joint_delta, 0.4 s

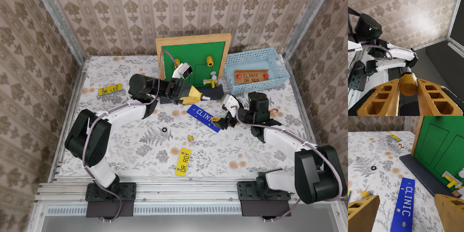R joints 12 71 28 11 -40 -32, 302 -136 146, 52 75 -41, 85 -49 17, 79. L joints -34 96 60 73 76 -110, 225 -34 360, -37 -92 14, -20 23 95, 24. Camera -181 22 950, 49 3 -87, 0 -100 -3

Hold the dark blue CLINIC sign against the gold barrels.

R474561440589511539501 L500500500500500500476
